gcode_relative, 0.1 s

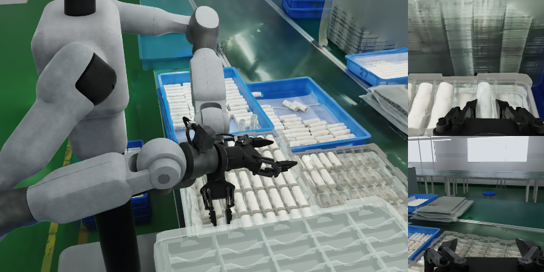R 418 -334 380, 94 25 -23, 26 -97 0, 89. L 282 -330 152, -6 -79 -61, -100 7 0, 30. Camera 85 -1005 926, 18 80 -57, 98 -21 0

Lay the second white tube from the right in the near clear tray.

T2 G91 G1 X0.0 Y0.6 Z1.0 A0.0 B0.0 C0.0 S29.7
